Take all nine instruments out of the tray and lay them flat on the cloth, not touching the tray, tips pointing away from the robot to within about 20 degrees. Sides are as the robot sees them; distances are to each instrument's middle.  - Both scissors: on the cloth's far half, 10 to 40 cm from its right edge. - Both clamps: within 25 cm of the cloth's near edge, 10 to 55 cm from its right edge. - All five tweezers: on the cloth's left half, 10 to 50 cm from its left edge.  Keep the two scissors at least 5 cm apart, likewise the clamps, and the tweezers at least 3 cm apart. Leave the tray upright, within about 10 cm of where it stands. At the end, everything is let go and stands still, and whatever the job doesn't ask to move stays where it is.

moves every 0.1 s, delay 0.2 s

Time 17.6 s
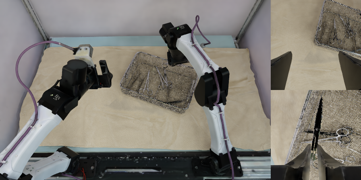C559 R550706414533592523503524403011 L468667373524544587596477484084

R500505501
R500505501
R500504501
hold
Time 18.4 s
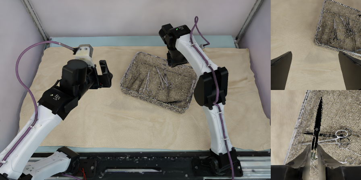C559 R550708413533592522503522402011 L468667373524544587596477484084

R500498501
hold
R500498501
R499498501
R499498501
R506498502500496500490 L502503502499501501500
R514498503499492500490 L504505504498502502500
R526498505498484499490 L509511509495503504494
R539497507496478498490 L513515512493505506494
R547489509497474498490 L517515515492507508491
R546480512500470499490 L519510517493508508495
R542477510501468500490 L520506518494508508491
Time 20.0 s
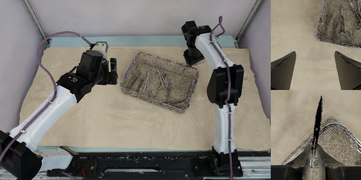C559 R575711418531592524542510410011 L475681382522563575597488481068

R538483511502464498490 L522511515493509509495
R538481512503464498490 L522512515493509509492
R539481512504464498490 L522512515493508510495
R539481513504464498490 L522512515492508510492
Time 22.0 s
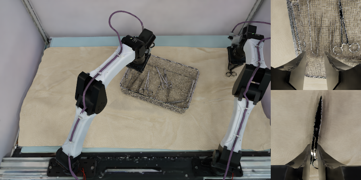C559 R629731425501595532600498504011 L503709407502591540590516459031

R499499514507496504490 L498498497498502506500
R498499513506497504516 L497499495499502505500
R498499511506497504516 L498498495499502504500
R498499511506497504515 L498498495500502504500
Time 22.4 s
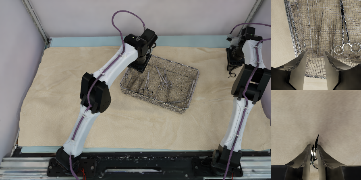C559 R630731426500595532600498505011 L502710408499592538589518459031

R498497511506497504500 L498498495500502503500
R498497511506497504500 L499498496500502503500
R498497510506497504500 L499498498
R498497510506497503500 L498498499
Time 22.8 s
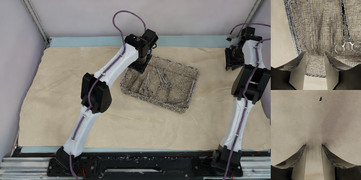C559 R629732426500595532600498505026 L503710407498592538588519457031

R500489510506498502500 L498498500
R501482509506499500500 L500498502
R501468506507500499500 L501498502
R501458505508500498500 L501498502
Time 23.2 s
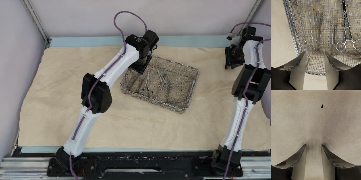C559 R629731429497593537600500507026 L502710406496593537588521456031

R501453504508500498500 L501498502
R501445502509500497500 L501498502
R501440500509500497500 L501498502
R500440496508500497500 L501498502
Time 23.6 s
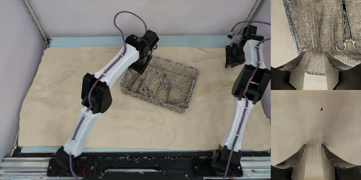C559 R629728430497592540600500508026 L502710406496593537588521456031

R499446494507500498500 L501498502
R498455493505500498500 L501498502
R497462493503501499500 L501498502
R497467492
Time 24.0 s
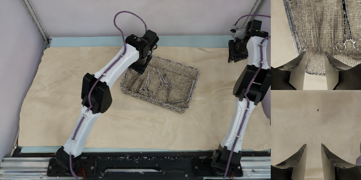C559 R630718431499589545600498508026 L502709406497593538588521457031

R497468492502501499500
R498468493503501499500
R497469493503501499500
R497469493503501499500
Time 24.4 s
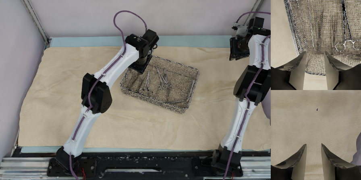C559 R630716431499589546600497508026 L502709406497592538588521457031

R497469493503501499500
R497471493
R497473492
R498475493
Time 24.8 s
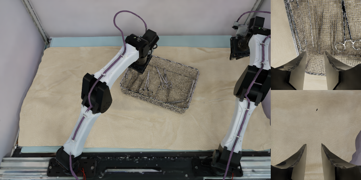C559 R630714431499588547600497508026 L502709406497592538588521457031

R498483495
R499496496
R499509497
R499515498496500501500
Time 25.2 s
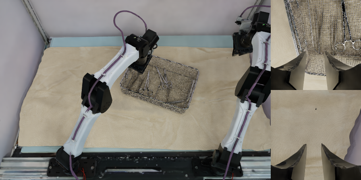C559 R630704430501586551600495507026 L502709406497592538588521457031

R500514498497500501500
R500512500
R500511501
R501507502
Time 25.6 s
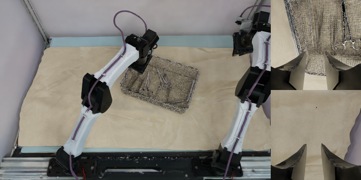C559 R629706429500587549600496508026 L502709406497592538588521457031

R501506503
R501506503
R501506503
R501504503
R501500503
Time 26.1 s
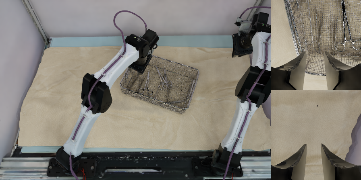C559 R629707429499588548600496508026 L502709406497592538588521457031

R501496503
R501495503
R501495503
R501495503
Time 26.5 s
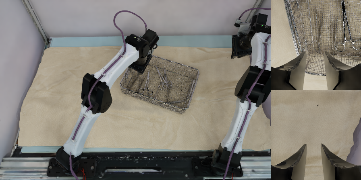C559 R629708429499588548600497508026 L502709406497592538588521457031

R501495502
R501496502
R501496502
R500496501
R500496501
R500498500
hold
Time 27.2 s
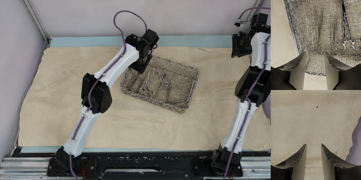C559 R629708429500587549600496508026 L502709406497592538588521457031

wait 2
L502507499501500502500
L504514499502501504500
L500528501502501505500
L496541500501501506500
L493542500501501505500
L495523503504500502500
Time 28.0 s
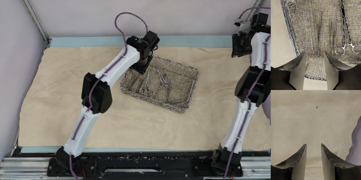C559 R629708430500587549600496508026 L502717406495593537587523456031

L497510507506500500500
L497504509506500499500
L495499507505500500500
L494499504504501500500
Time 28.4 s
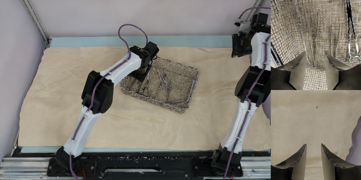C559 R629708430500587549600496508026 L502728406493593537587524456031

L495499501504501501500
L494500499503500501500
L493500499
L493502499
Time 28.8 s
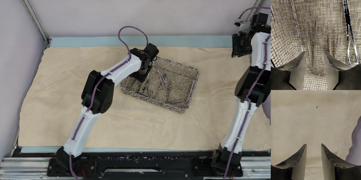C559 R629708430500587549600496508026 L502729407495592539587523456031

L493504499
L493506499
L493508499
L493510498
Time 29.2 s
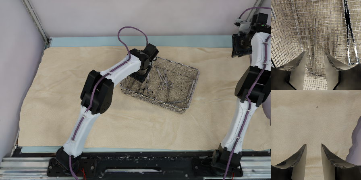C559 R629708430500587549600496508026 L503729407496592540587523456031

L493512497
L493512497
L493512497500500503500
L492512497499500503500
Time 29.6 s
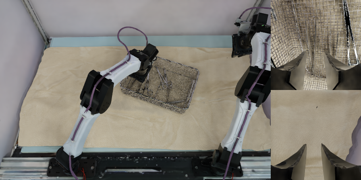C559 R629708430500587549600496508026 L503729408496591541587523456030

L492512496499500503500
L492512495499500504500
L492512495499500504500
L492512495498500504500
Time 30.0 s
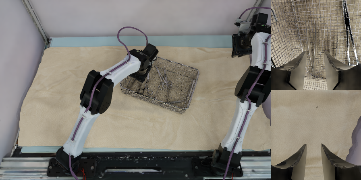C559 R629708430500587549600496508026 L503729408497591542587523456030

L492512495498500504500
L492512495498500504500
L492512495498500504500
L492512495498500504500
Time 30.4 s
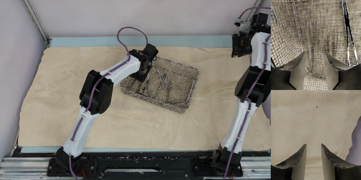C559 R629708430500587549600496508026 L503729408497591542587523456030

L492512495498500504500
L492512495498500504500
L492509495498500504500
L492507495498500504500
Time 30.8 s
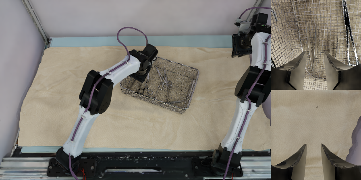C559 R629708430500587549600496508026 L503729408497591542587523456030

L492507495498500504469
L492507495498500504469
L492506495497500504480
L493505496498500503500
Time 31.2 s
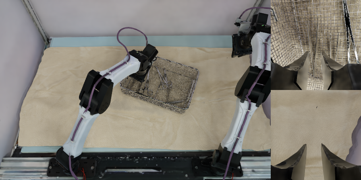C559 R629708430500587549600496508026 L502730408496591542587524456004

L494505496497500503500
L494505496497500503500
L497498498499499502497
L501492500500499500497
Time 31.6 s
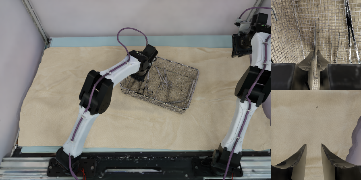C559 R629708430500587549600496508026 L502730408496590542586524456004

L504479501501499499497
L508466501502500498496
L512446502504500497497
L516429503506500495497
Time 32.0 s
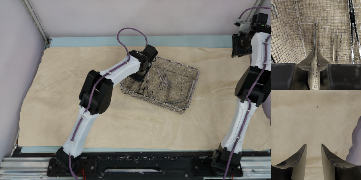C559 R629708429500587549600496508026 L501729407493591540586526456004

L512433499505499496496
L507446491501499499496
L504470487
L504485488
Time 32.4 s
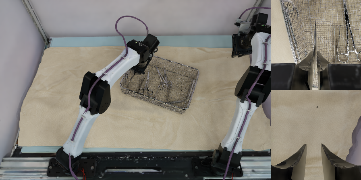C559 R629708429500587549600496508026 L502711409496589545587526457004

L504492491
L506491495
L509488499503499496496
L511487501504499495496
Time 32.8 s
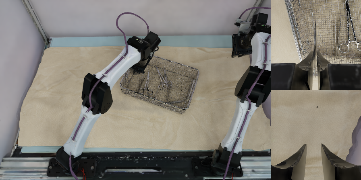C559 R629708429500587549600496508026 L501710406492591540585527455004

L511487502504499495496
L509487503504499496496
L506489503504500496496
L502494502
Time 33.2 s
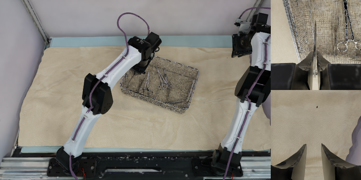C559 R629708429500587549600496508026 L503709406493591541586526457004

hold
L498498500
L498497500
L498496499
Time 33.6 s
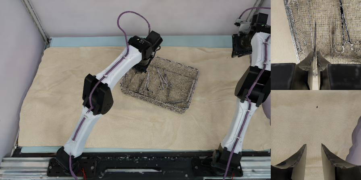C559 R629708429500587549600496508026 L504709406494590542587525457004

L499493500
L500491501
L500493501
L500498501
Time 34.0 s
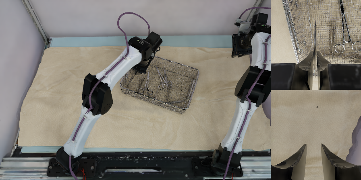C559 R629708429500587549600496508026 L504708406495590543587525457004

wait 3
R495500499 L495500498499499500497
R489500498 L489498495
R477501497499499500500 L477495489498496499497
R469501499500499500500 L466491484498495498497
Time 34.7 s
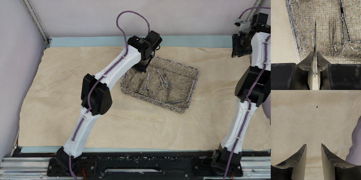C559 R629708428499588548600497507026 L503707405495590543587525457004

R462501504501498499500 L460486485500493497497
R458502505501497500500 L457486488501492496497
R460502505 L458490488501492496497
R463503504501499500500 L460497486500492496497
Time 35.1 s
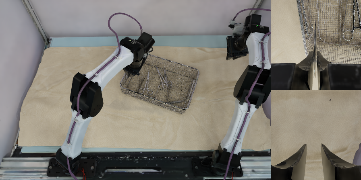C559 R618707426498589545599497511026 L492704399493591540589524460004

R463503502500499499500 L460504484499492497497
R463502503 L460506484498492497497
R462503502501499499500 L460507484498492497497
R461504501500499500500 L460508484499492496497
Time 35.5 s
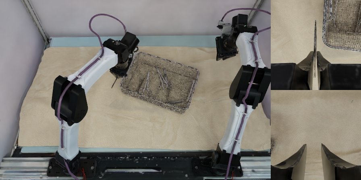C559 R606707425496590544599498514026 L479702393493592540592521467004

R462504502 L459511484499493497497
R462504503500500500500 L460512483499493497497
R461506500500500500500 L461515485499494497497
R461505500500499500500 L461518485498494497496
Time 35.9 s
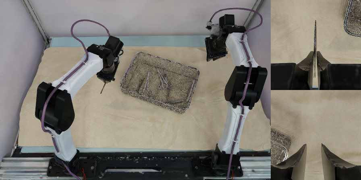C559 R593708423494590542599499517026 L465702387492592538595518476004

R461505499499499500500 L461520484498495497497
R461504500 L461520484498495497497
R461504500499500500500 L461520484498496497497
R461505499499500499500 L462519484498496498497
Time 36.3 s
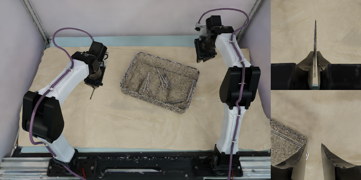C559 R581708422492591541598499520026 L452706382491592537597516483004

R461505498498500499500 L462520484498496498497
R462505498498500499500 L462521483498496497497
R462505498498500500500 L462522483498497497497
R462506500498500500500 L462523483498497497497
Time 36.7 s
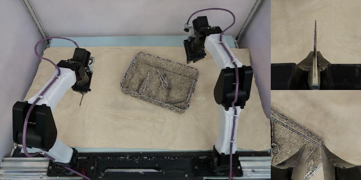C559 R568708420491591540597499523026 L439710376491593536599513491004

R461509500497500499500 L463523483498497497497
R461512500496500499500 L464524483498497497497
R460518499495499498500 L466529484498498497497
R460524497493499498500 L469533485498499497497
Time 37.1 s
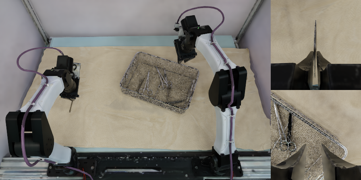C559 R556704419489590541597500525026 L426714370490593535599511498004

R462526496493500497500 L472536487498500497497
R463524497493500497500 L483536492498501497497
R464522497494500497500 L492535497499502497497
R469521498494500497500 L500533501499503498497
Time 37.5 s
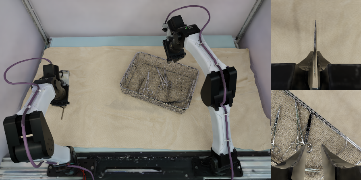C559 R543705418488591539596501528026 L416722365490594534599510504004

R474522497494501497500 L502533500498503498497
R484523497494501497500 L502528499497502498497
R492524497494502497500 L502523498497501498497
R498523499495502497500 L502518497496501497522
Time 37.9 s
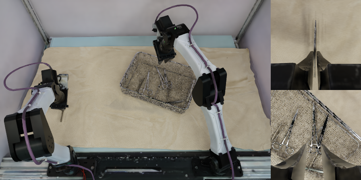C559 R533704417486592538595502530026 L415727366490593536600510502004

R499522501496502497500 L503517496496501497522
R499522503497501497500 L503517494495501497520
R499522503497501497500 L503517493495501497500
R500522503497501497500 L503517492494501497500
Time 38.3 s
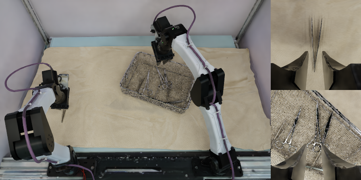C559 R533705416487592536596502529026 L415727367490592538599510502024

R500520503497501497500 L503516492494501498500
R499515503498500498500 L502510494496500499500
R499506502 L500495502501500500500
R499497500 L499483508504500501500
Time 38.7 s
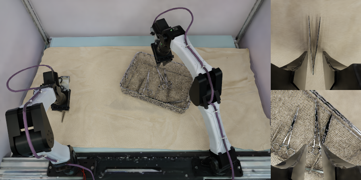C559 R533711417490594533596501528026 L416732366492594533600508501025

R499494500 L499469508504500501500
R499494500 L499456507504500501500
R499494500 L498450508504500501500
R499494500 L499449507504500501500
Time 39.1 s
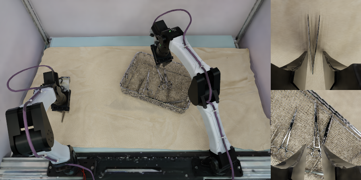C559 R533712417490594533596500528026 L416729366492594533600508501025

R499494500 L500457502
R499494500 L501464498
R500494500 L502467498
R500494500 L501469500
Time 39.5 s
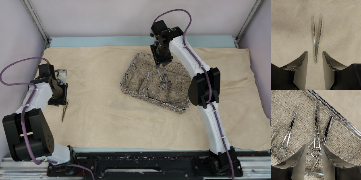C559 R533712417490594533596500528026 L415719368492593535600508501025

R500495500 L501470501
R500495500 L501474502503500501500
R500495500 L501476500502500500500
R500495500 L502476498
